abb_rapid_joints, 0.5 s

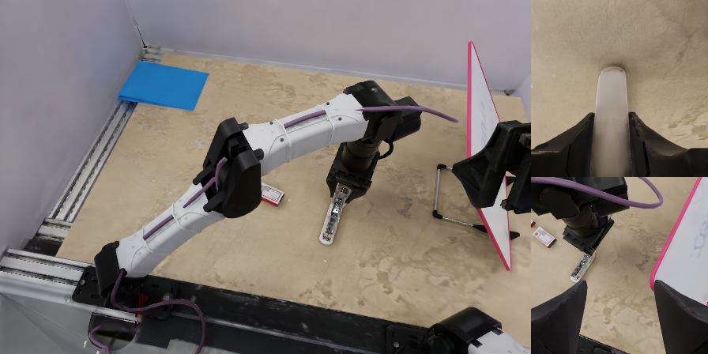R joints 35 41 78 -62 14 6, 175 -229 359, 85 30 -43, 34 -94 0, 62. L joints -55 149 149 -85 -6 -42, 274 -96 73, 12 -1 -99, -23 -97 -2, 29. Camera -123 1 711, 54 10 -84, 18 -98 0
T_ROB_R: MoveAbsJ [34.6,41.0,78.0,-62.0,13.6,5.8], vmax, fine, tool0;
T_ROB_R: g_MoveTo 61.6;
T_ROB_L: MoveAbsJ [-55.3,148.8,149.2,-85.5,-5.8,-41.8], vmax, fine, tool0;
T_ROB_L: g_MoveTo 28.9;

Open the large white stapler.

T_ROB_R: g_MoveTo 62.4;
T_ROB_L: MoveAbsJ [-55.3,148.4,149.2,-86.2,-5.7,-42.0], vmax, fine, tool0;
T_ROB_L: g_MoveTo 22.6;
